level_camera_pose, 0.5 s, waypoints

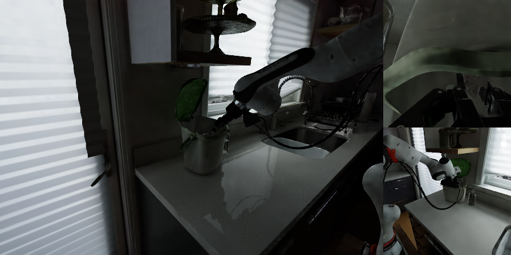R 121 266 854, -54 77 34, -59 -6 -80, 20. Camera 720, 1 29 96, 100 -2 0
R530567463446577534441494420020

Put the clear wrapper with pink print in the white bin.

R522581469471592524436500424000
